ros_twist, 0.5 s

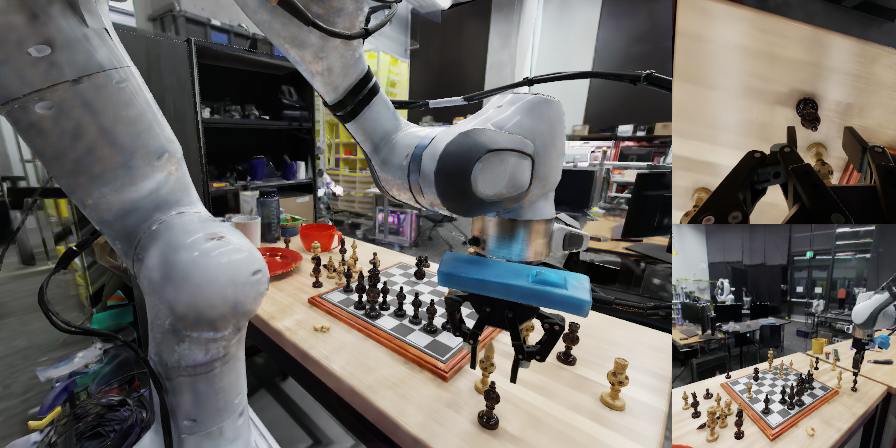R 303 -238 92, -1 -2 -100, -25 97 -1, 41. Camera -109 -381 387, 65 72 -24, 75 -67 0

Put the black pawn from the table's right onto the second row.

twist: {linear: {x: 0.001, y: -0.001, z: 0.000}, angular: {x: 0.00, y: 0.00, z: 0.01}}
gripper: {position: 0.041}
